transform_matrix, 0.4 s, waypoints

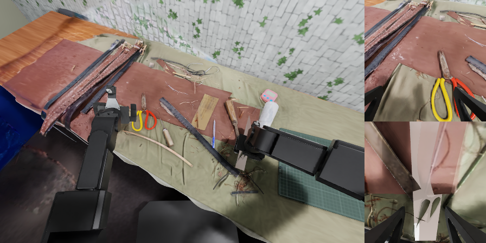R 437 -232 13, 1 2 -100, -38 -92 -2, 57. L 598 270 135, 82 9 -56, 2 -99 -13, 99. Base. Camera 216 25 665, 50 0 -86, -2 -100 0
right matrix: 0.923 -0.385 0.011 0.437 -0.385 -0.923 0.016 -0.232 0.003 -0.019 -1.000 0.013; gripper: 0.057
left matrix: 0.566 0.022 0.824 0.598 -0.099 -0.991 0.095 0.270 0.818 -0.135 -0.559 0.135; gripper: 0.099
base: 0.000 0.000 0.000

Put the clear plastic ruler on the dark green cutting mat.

right matrix: 0.920 -0.392 0.011 0.436 -0.392 -0.920 0.007 -0.235 0.008 -0.011 -1.000 0.009; gripper: 0.015
